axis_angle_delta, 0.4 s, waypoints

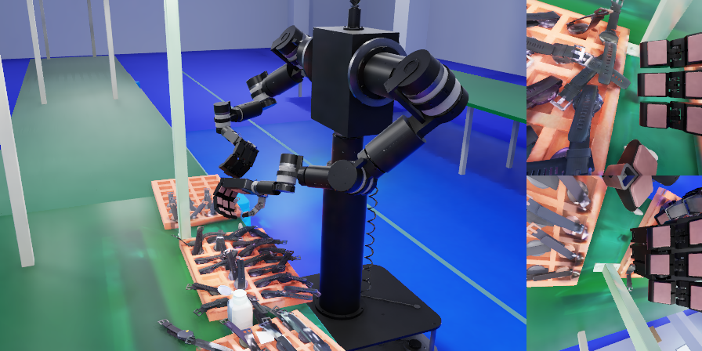R 345 -282 203, -37 55 -75, 69 70 17, 45, tips -26 92 160, -31 136 163, -36 158 141, -33 178 115. L 387 -154 76, -31 -49 -81, -92 37 13, 29, tips -19 -100 156, -32 -127 146, -39 -148 122, -38 -165 95. Camera 940 1680 945, -32 -88 -34, -94 34 0

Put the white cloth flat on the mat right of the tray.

right position: 0.0 0.0 0.0; gripper: 4.4; thumb: 0.0 0.0 0.0; index: 0.0 0.0 0.0; middle: 0.0 0.1 0.1; ring: 0.0 0.0 0.0
left position: 0.3 1.2 4.3; rotation: -0.60 -0.34 0.72 0.1; gripper: 2.8; thumb: 0.0 0.0 0.0; index: 0.0 0.1 -0.1; middle: 0.0 0.1 0.0; ring: 0.0 0.0 0.0
